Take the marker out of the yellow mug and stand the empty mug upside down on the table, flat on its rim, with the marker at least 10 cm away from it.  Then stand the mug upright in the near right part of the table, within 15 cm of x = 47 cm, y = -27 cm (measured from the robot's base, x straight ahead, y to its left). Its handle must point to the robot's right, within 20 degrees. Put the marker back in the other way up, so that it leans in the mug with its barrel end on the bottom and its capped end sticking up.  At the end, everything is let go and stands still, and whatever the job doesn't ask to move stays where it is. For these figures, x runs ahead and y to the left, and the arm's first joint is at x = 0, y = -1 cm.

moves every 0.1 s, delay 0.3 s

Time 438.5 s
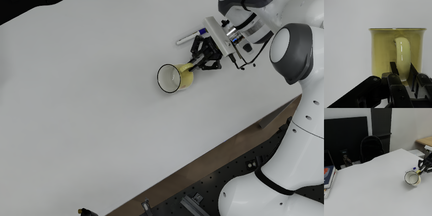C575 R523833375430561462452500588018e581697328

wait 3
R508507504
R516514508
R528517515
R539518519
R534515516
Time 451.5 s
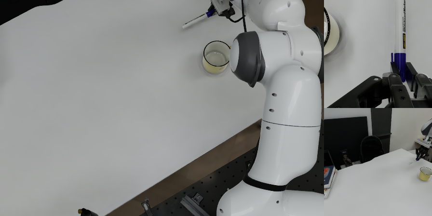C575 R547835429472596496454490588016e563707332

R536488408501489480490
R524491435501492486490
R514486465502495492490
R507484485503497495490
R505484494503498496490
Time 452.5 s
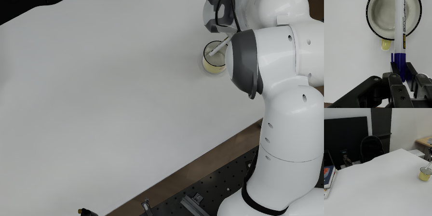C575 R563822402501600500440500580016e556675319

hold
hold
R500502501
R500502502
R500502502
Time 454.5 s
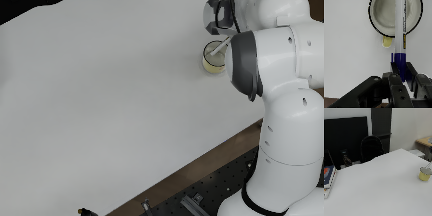C575 R564820401502600502440500580016e555673318

hold
R500501500503500496490
R500503500506500492490
R499506499510499486490
R497509496513499483490
R493513492514499481490
R491515490515499481490
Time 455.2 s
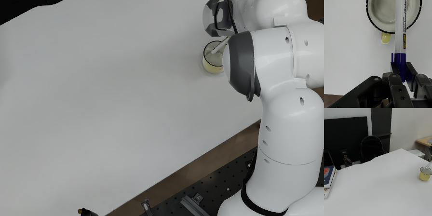C575 R565820403506600505440500580016e553674318

R491518488514499482490
R492519488512499484490
R494518490510499487490
R499512494507499490490
R502509497505500494490
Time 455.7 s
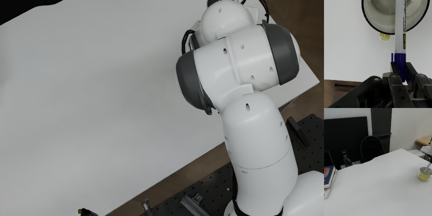C575 R561826401528594521440500580016e532680317

R504506499504500496490
R504505500503500498490
R502505500503500498490
R500505499
R499506500
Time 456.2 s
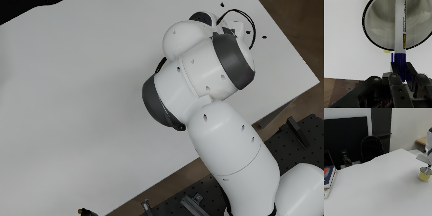C575 R559833398537589527440501580016e516689314

R498505500
R499503501
hold
R500498502
R500497502
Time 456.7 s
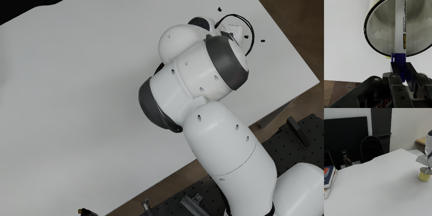C575 R559835398538588528439501580016e515692314

R500497502
R501497501
R501498500
hold
hold
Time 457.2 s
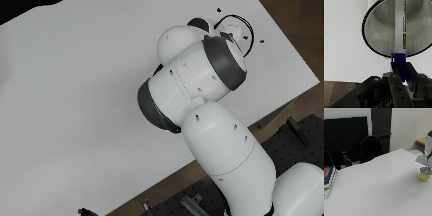C575 R558836398538588529440500580016e514693314

hold
hold
hold
hold
hold
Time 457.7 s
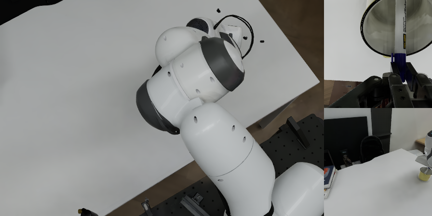C575 R558835398539587529440500580016e513693314

R500499499500500500526
R499499499500500500526
R499499500500500500526
R499499499500500500517
R499499499500500500508
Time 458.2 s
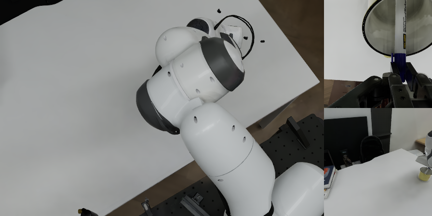C575 R559835398539587529440500580020e513693314

R500499499
R500500500
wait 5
R497494498
R495489496
R490475492500500500540
R486464488500501500540
R483450485499501501540
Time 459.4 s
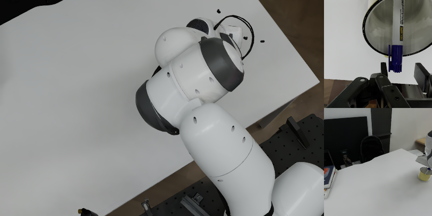C575 R559835398539587530439500579042e513692313

R482441481498502501534
R486446480497502501524
R489454480497502501515
R494471483496501501506
R498485487496500500500
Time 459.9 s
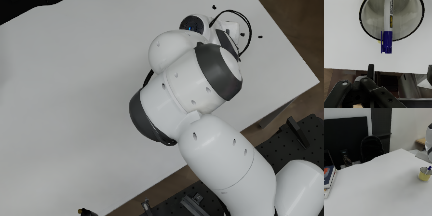C575 R554822397539586532439498579077e511684306

R501494491497500499500
R502497494497500499500
R501498496
R500497498
R500497499
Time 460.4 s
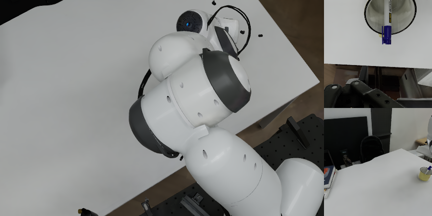C575 R552813394538587531440498580088e512675299

R499496500
R499497501
hold
hold
hold
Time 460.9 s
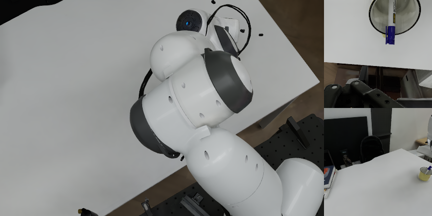C575 R552812393539587529439500579088e512674299

R500502501
R500502501
R500502501
R500502501
R500502501
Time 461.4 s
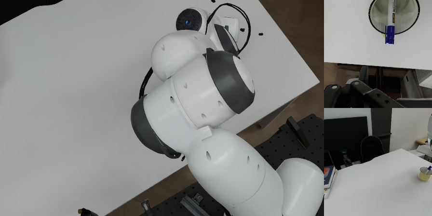C575 R552812393538588529439500580088e513673299

R500502501
R500502501
R500502501
R500502501
R500502501
R500502501
R500502501
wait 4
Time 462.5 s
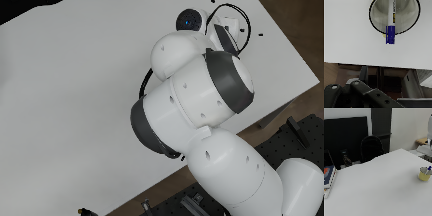C575 R552812393539587529440500580088e512674299

hold
hold
hold
hold
hold
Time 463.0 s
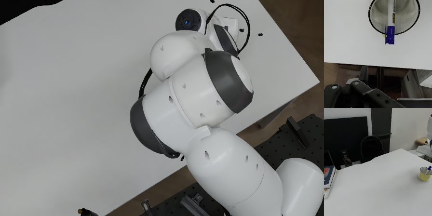C575 R552813393539587529440500580088e512674299

hold
hold
hold
hold
hold
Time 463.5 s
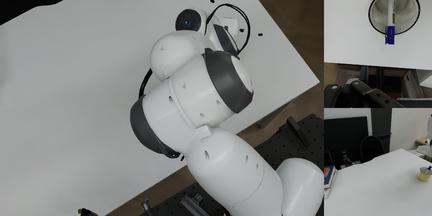C575 R552813393539587529440500580088e512674299

hold
